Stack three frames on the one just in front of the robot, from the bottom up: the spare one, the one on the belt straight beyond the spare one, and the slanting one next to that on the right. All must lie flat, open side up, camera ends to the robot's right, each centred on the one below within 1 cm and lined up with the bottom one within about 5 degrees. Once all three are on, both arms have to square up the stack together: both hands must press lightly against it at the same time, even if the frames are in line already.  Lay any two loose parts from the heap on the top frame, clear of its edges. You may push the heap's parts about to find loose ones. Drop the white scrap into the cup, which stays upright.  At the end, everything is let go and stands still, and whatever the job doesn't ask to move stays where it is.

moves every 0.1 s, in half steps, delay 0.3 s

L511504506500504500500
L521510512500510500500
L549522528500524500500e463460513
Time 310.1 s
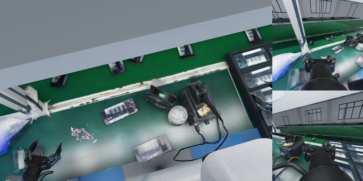C572 R624727327439527574578506562088e634731191 L416729273513558580599499485088e450689136

L570530538500532500500e445452522
L589546546497540500500
L601550553497548500500
L609550557498550499500
L606550557500550500500
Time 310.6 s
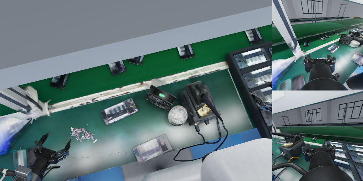C572 R624727327439527574578506562088e634731191 L429734280530558576593500463088e440684142

L606550557498550499500
L606550557497550500500
L599548553499548502500
L594546552500544500500
L575540541497536500500
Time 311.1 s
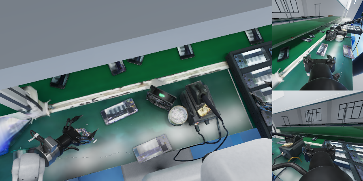C572 R624727327439527574578506562088e634731191 L457746295561558555567500426088e417679166

L560534531497530500500
L536522522497518500500
L521518512497510500500
L509510505
L502504501
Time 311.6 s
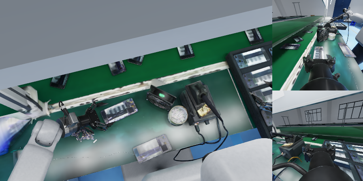C572 R624727327439527574578506562088e634731191 L475754304574558534542500409088e403673196

hold
hold
L503504503
L506506502
L507508501
L507506501
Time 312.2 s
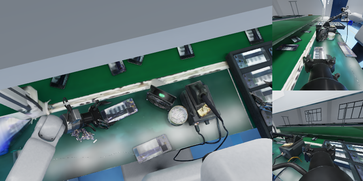C572 R624727327439527574578506562088e634731191 L476755305575558532540500408088e402672201

L510506500
L510506500
L508506499
L507506501
L510506500500498500500
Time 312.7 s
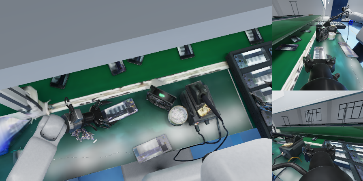C572 R624727327439527574578506562088e634731191 L477757306575558533540500408088e402672202

L510508500
L510506498
L506508499
L507508501
L507510501
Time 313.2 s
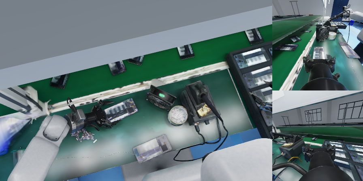C572 R624727327439527574578506562088e634731191 L479758306574558533541500409088e402672203

L504508501
L503508500
L502510501
L503512503
L502508501
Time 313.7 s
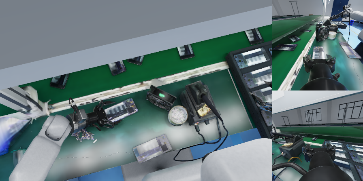C572 R624727327439527574578506562088e634731191 L480760306574558533541500409088e402672205

L501506498
L500506500
L500508500
L500508500
L500508500
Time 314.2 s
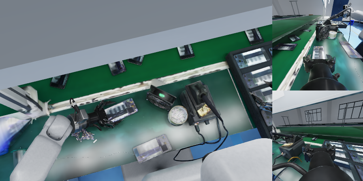C572 R624727327439527574578506562088e634731191 L481761306575558533541499409088e402672206

L500506500
L498506499
L498508499
L498510499
L500500500
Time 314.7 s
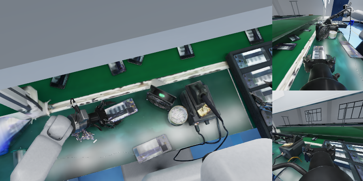C572 R624727327439527574578506562088e634731191 L481762307575558533541500409088e402672207

L500500500500500500500
hold
hold
hold
hold
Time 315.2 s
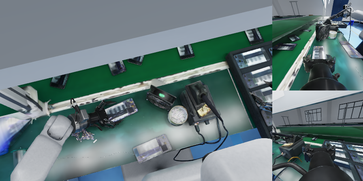C572 R624727327439527574578506562088e634731191 L481762307575557533541500409088e402672207

L500500500500500500460
L500500500500500500460
L497502500500500500460
L497502500499500502460
L498490499499500502460
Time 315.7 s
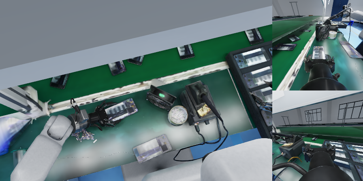C572 R624727327439527574578506562088e634731191 L481762307575557533541500409075e402672207

L498478499500500500460
L508460494
L517444488
L543450463
L561462442503504500490
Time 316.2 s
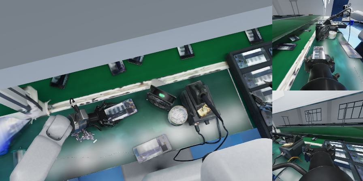C572 R624727327439527574578506562088e634731191 L481759306574558533541499409075e402672203

L581474419501506498490
L588476412501506498490
L594490406501506498490
L595500405500506497490
L588510407498506496490
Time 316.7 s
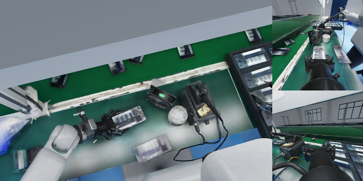C572 R624727327439527574578506562088e634731191 L494752291574559532540500408075e404673191

L582514414
L567512428
L557510441500504497490
L539506462
L527502473
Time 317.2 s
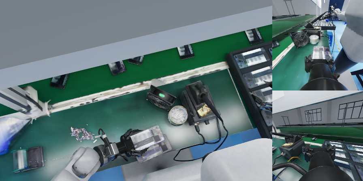C572 R624727327439527574578506562088e634731191 L513756270575559530537500407075e407674181

L515498489
L508494494
L504494498
L506494499
L504496501
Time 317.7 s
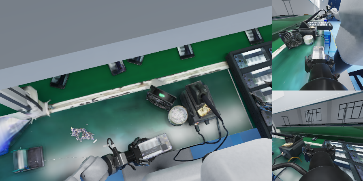C572 R624727327439527574578506562088e634731191 L518757265576558529536500407075e408673181

L503496500
L503496500
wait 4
L501508498
L501516496
L501522493
L500522497
L500514497
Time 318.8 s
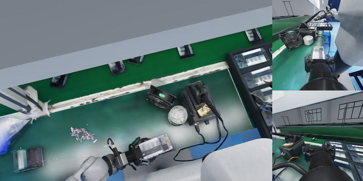C572 R624727327439527574578506562088e634731191 L519758265576558529535501406075e407673181

L500508497
hold
hold
hold
hold
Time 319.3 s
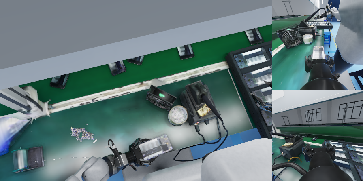C572 R624727327439527574578506562088e634731191 L519760264576558529535500406075e407673184

hold
hold
L498502499497500500514
L498502499497500500514
L498502499500500500512
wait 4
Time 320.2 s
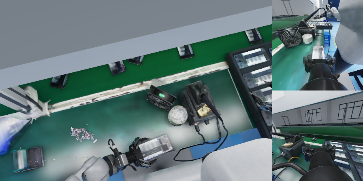C572 R624727327439527574578506562088e634731191 L519761264576558529535500406088e407673183

L499486502
L499472502
L490466518500494500500
L479470532503488500500
L453478560503474500500
L435486581503462500500
L420490600504456501500
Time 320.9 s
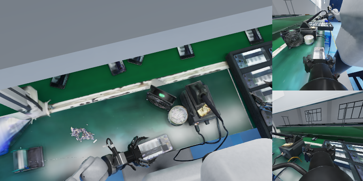C572 R624727327439527574578506562088e634731191 L517756267575558532540499408088e409674178

L414490603503454500500
L412488606503454500500
L414488603502454501500
L419490604502454501500
L422490607503454500500
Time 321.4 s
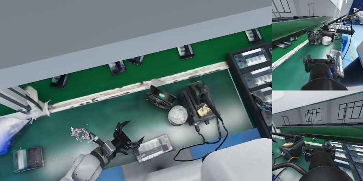C572 R624727327439527574578506562088e634731191 L497753292557556560573499431088e409674177

L434496614503454500500
L446500619502452501500
L467506621502454501500
L480508627502456501500
L494516630502456501500
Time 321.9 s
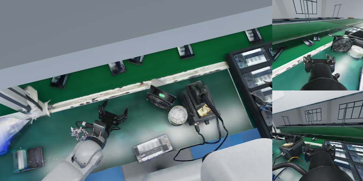C572 R624727327439527574578506562088e634731191 L477752322524556579596499472088e405673201

L503516635504456501500
L508516629503458500500
L505514626503460500500
L501510608503466500500
L500510588502472501500e568510593
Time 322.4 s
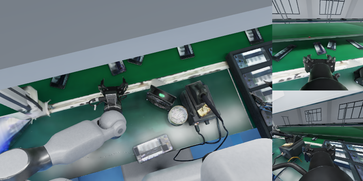C572 R624727327439527574578506562088e634731191 L473756355488555583599500515088e410672248

L498504558502482501500e550498562
L499498538502490501500
L497502516502494501500
L502500507
L504500501
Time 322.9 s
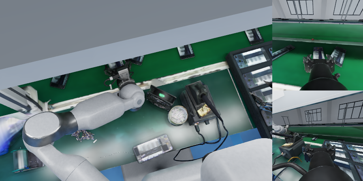C572 R624727327439527574578506562088e634731191 L472758374470554578593500536088e423676271

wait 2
L501506506
L498514509
L497520510
L498524509500498500500e514494514
L498522506e514490514
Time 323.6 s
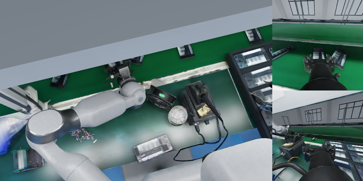C572 R624727327439527574578506562088e634731191 L472759376469553579593500537088e425676273

L499514504
L497508503
hold
hold
hold
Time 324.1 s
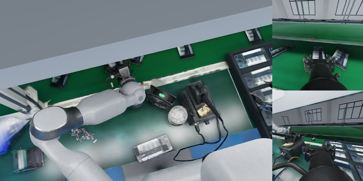C572 R624727327439527574578506562088e634731191 L471763377468553578593500538088e427676275

hold
L500500500498500499460
L500500500498500499460
L500500500500500500460
L500500500500500500460
L500500500500500500460
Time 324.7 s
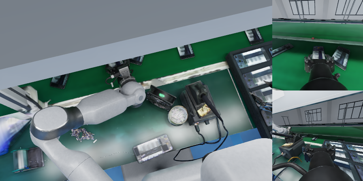C572 R624727327439527574578506562088e634731191 L471763377469554578593500538075e427677275

L500500500500500500460
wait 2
L500486500
L500470500
L500448490500504500490
L500434484503508500490
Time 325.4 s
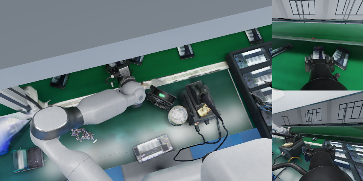C572 R624727327439527574578506562088e634731191 L472763377469554578593500537075e426675274

L505450447503520500490
L509470414501534498490
L507488376498542499490
L507486360500546500490
L512490354497548500490
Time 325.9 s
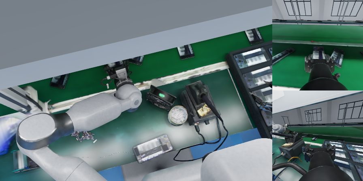C572 R624727327439527574578506562088e634731191 L473752367481553582597499523075e417669260

L511490356498548499490
L517488361501548498490
L524494361498546499490
L542498368498548499490
L553498377501546498490
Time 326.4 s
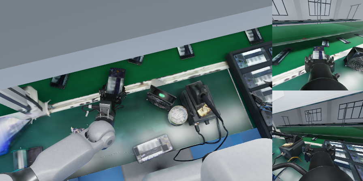C572 R624727327439527574578506562088e634731191 L477750331519553582597500477075e404668215

L568504387501546498490
L579510392500546497490
L583510394498546499490
L583512394500546500490
L582510399501546498490
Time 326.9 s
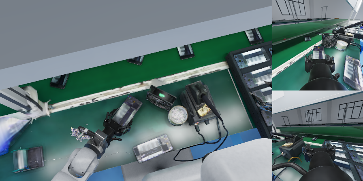C572 R624727327439527574578506562088e634731191 L493751298554554565577500436075e410677176

L580512400498544499490
L568510418500538500490
L559506432501532498490
L538504454500520500490
L526502469498512499490
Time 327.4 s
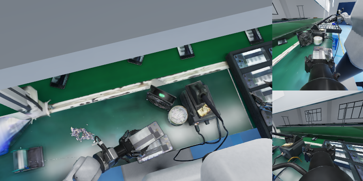C572 R624727327439527574578506562088e634731191 L513754272575554538545500411075e411676172

L512500486500506500490
L504500495
hold
hold
hold
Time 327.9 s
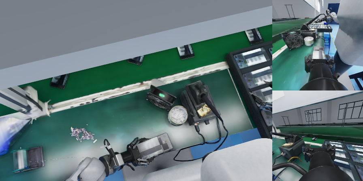C572 R624727327439527574578506562088e634731191 L518755265579554530536499407075e410675176

L503508497
L501516493
L501520493
L500520497
L500512497
L498506499
hold
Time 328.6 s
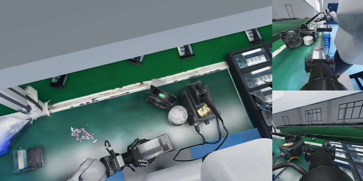C572 R624727327439527574578506562088e634731191 L518758264579554530536500407075e409675177

hold
L499502502501500498514
L499502502501500498514
L498502499500500500512
hold
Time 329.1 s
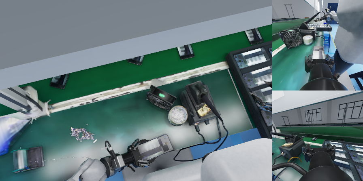C572 R624727327439527574578506562088e634731191 L518759264579553530535500406076e409674178

hold
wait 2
L500486500
L499472502
L491466524500496500500
L483470543502490501500
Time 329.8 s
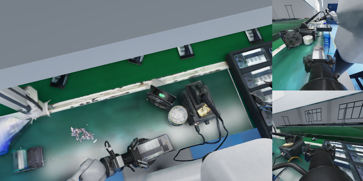C572 R624727327439527574578506562088e634731191 L518758263579553529535499406088e409675178

L465482577504484501500
L450488604503480500500
L437494622500476503500
L435494628502474504500
L437492629503474503500
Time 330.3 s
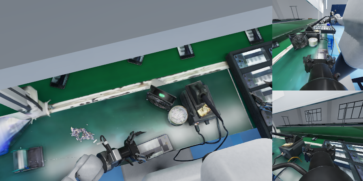C572 R624727327439527574578506562088e634731191 L512752277576552538545498411088e408675180

L435492628502474501500
L443496632502474501500
L452498637503474503500
L472502638500474503500
L486506639500474503500
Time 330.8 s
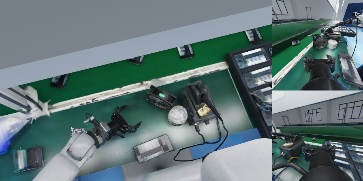C572 R624727327439527574578506562088e634731191 L497751310564553555566498425088e403672201

L507510639502476501500
L518514637502476501500
L525516635500476500500
L527514637500474500500
L527514634502476501500
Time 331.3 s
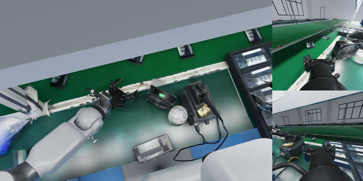C572 R624727327439527574578506562088e634731191 L495753345548553569582499443088e405668233

L528512630502478501500
L519510609502480501500
L517506592502482501500e547528568
L510506560500488500500e532520542
L509502539501494498500
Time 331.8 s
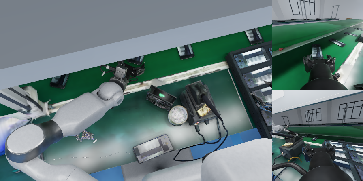C572 R624727327439527574578506562088e634731191 L501757377532553578592500462088e416672261

L500500518
L502498507
hold
hold
hold
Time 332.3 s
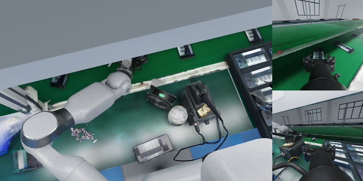C572 R624727327439527574578506562088e634731191 L503758386528553580594500467088e422675270

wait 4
L502506507498498499500
L507514514498496499500
L507520514
L507524511
L501522508
L502520504e513494513
L500512500e509490510
